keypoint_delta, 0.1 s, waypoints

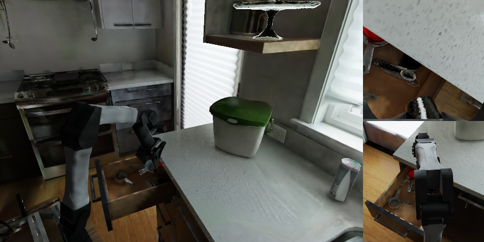R -131 587 752, 32 94 8, 83 -24 -50, 54. Camera 603, 0 44 90, 100 -1 0

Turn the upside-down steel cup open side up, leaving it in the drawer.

R499531498472504473476513503
